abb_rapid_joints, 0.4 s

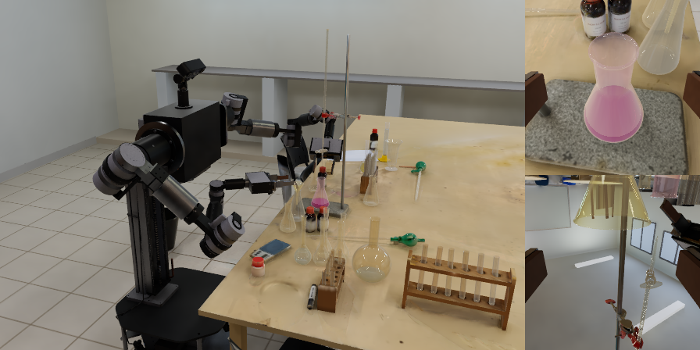R joints -46 102 -7 -100 138 -79 77, 411 92 178, 85 53 0, -53 84 -4, 71. L joints 18 45 -29 -98 -112 63 39, 509 287 167, 8 -81 -58, -99 -10 0, 73. Camera 951 -1674 874, -32 88 -34, 94 35 0
T_ROB_R: MoveAbsJ [-46.3,102.0,-7.4,-100.2,138.0,-79.0,77.1], vmax, fine, tool0;
T_ROB_R: g_MoveTo 70.9;
T_ROB_L: MoveAbsJ [17.7,44.7,-29.0,-98.1,-112.4,62.9,39.3], vmax, fine, tool0;
T_ROB_L: g_MoveTo 73.0;

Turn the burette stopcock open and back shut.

T_ROB_R: MoveAbsJ [-46.1,102.8,-5.5,-99.4,139.2,-77.0,65.3], vmax, fine, tool0;
T_ROB_R: g_MoveTo 71.0;
T_ROB_L: g_MoveTo 73.6;
